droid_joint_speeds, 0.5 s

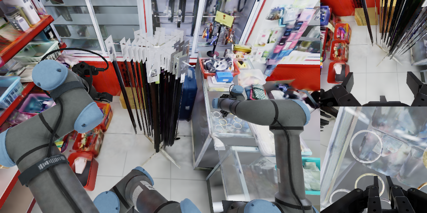R joints -89 -149 -75 -47 91 -23, 738 -422 46, -3 1 -100, 40 -92 -2, 15. L joints -45 -53 -110 -84 71 41, 372 370 632, 49 3 -87, -1 -100 -4, 87. Camera -64 76 1142, 63 4 -78, 5 -100 -1

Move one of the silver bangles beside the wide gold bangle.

[0.04, -0.13, 0.23, -0.04, -0.01, 0.59, 0.83, 0.00, 0.00, 0.00, 0.00, 0.00, 0.00, 0.00]
